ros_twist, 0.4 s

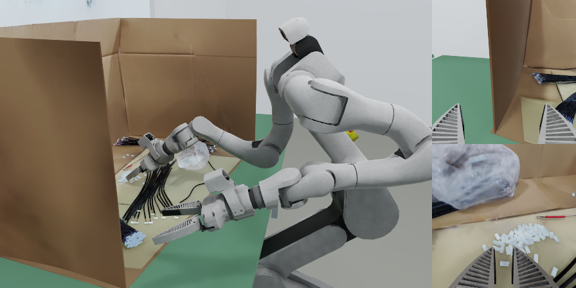R 580 -355 29, 70 -33 -64, -42 -91 1, 26. L 352 258 176, 94 -1 -34, -1 -100 1, 119. Base. Camera 187 1138 718, 3 -94 -34, -100 -3 0

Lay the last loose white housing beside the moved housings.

right_twist: {linear: {x: -0.004, y: 0.002, z: -0.004}, angular: {x: 0.01, y: 0.01, z: 0.00}}
right_gripper: {position: 0.028}
left_twist: {linear: {x: 0.000, y: 0.000, z: 0.000}, angular: {x: 0.00, y: 0.00, z: 0.00}}
left_gripper: {position: 0.119}
cmd_vel: {linear: {x: 0.000, y: 0.000}, angular: {z: 0.000}}
